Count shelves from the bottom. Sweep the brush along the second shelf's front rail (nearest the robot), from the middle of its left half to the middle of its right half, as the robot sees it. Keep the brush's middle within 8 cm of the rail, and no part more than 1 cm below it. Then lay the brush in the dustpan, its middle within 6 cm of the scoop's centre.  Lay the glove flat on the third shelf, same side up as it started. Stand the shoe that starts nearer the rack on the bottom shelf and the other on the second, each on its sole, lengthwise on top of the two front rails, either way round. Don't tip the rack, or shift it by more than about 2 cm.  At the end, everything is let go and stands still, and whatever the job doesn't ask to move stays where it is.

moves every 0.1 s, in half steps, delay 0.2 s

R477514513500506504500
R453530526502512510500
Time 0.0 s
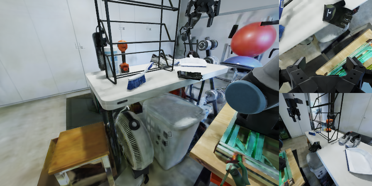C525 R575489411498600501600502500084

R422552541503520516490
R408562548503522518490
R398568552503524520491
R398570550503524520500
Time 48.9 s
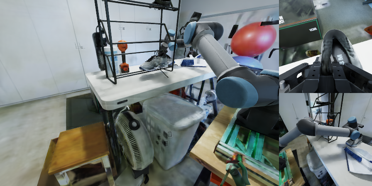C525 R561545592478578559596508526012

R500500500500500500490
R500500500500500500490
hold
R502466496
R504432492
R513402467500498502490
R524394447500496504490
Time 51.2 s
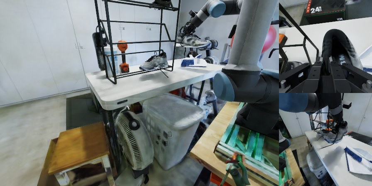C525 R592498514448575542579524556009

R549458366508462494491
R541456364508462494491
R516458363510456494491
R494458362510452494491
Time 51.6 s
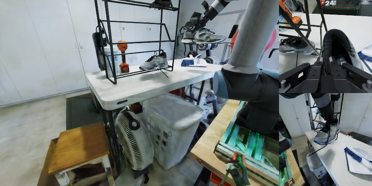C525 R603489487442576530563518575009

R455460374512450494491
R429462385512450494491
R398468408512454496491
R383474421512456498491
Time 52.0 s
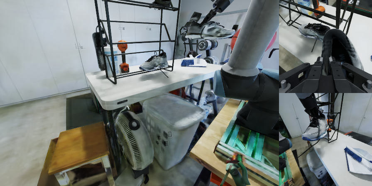C525 R600482462438576517538511592008

R369478435512460498491
R366480441512460498491
R364482445512460498491
R364484447512460500491
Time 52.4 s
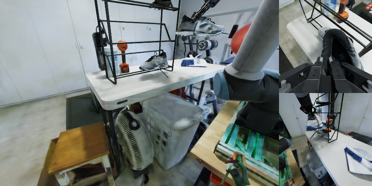C525 R578478448436577505512504599008

R366484447510462500491
R366486447510466500491
R364490447510472500491
R364496447510478502491
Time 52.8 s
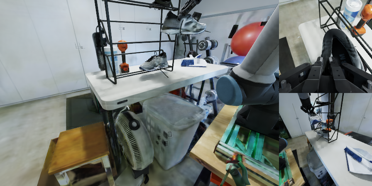C525 R554476438437578494487497599008

R364502449508488504491
R364506449506494504491
R364514449504502506491
R366518449504504506491
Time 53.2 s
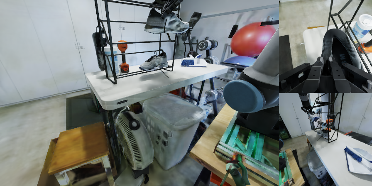C525 R529475429437577491475491596008

R388518456504506506491
R406514464504504504491
R451508480
R478506491
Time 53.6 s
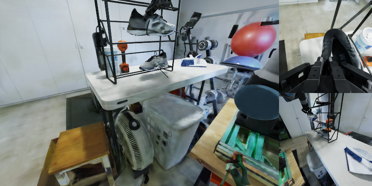C525 R506477420435575494477488597008

hold
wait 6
R487504523
R472510545
R461512566
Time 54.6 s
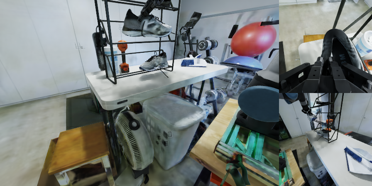C525 R501478419434575495478487597008

R459510570502502502491
R464510559
R470512547500500502491
R481510533498500502491
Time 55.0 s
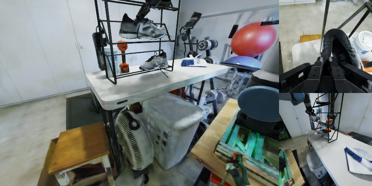C525 R495481429434575496479487597008

R485510529496500502491
R493504516
R496500508
R500494502
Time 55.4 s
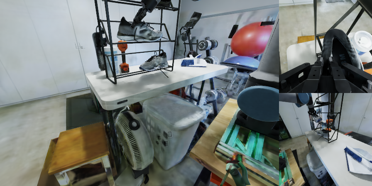C525 R491484435433574495479488597008

R500494502
R500494502
R500496502
R500496502
hold
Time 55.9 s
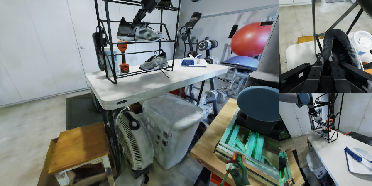C525 R491484436433574494479488597008

hold
R500500500500500500540
R500500500500500500540
R500500500500500500540
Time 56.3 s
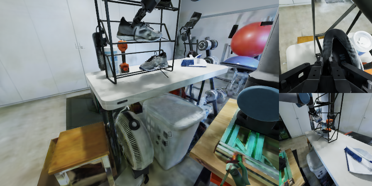C525 R491483436433574495479488597008

R502500500500500500540
R502500500500500500540
R502500500500500500540
R500500500500500500528
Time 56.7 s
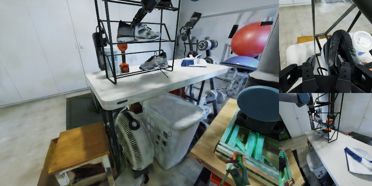C525 R491483436433574495479488597051

R500500500500500500516
R502494500511498516500
R502488500521496531500
R504484500530496545500
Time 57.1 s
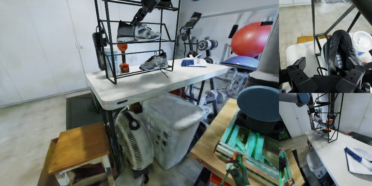C525 R491483436432573495479487597084

R504482500530496547500
R525486467521498535500
R545488436513498523500
R562490405504500510500
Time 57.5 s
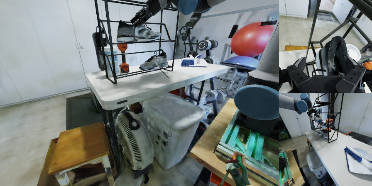C525 R492480435416554504483466592084

R566492399
R560494407
R553496422
R528500457
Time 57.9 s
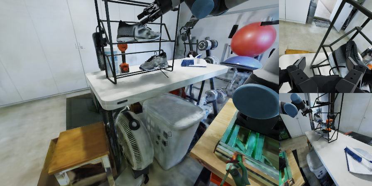C525 R502478419412547506485461591084

R511502480
hold
hold
hold
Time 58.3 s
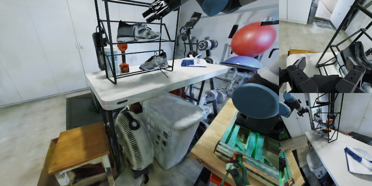C525 R507478412412547506485461591084

hold
hold
hold
hold
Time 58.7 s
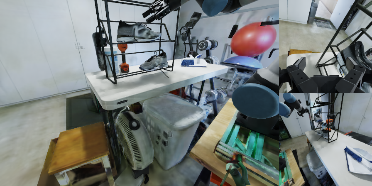C525 R507478412412547506485461591084

hold
hold
hold
hold
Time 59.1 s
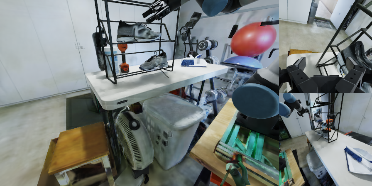C525 R507478412412547506485461591084

hold
hold
hold
hold
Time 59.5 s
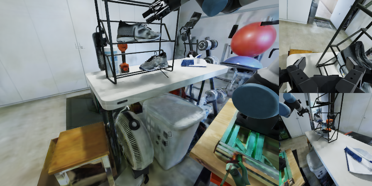C525 R507478412412547506485461591084

done
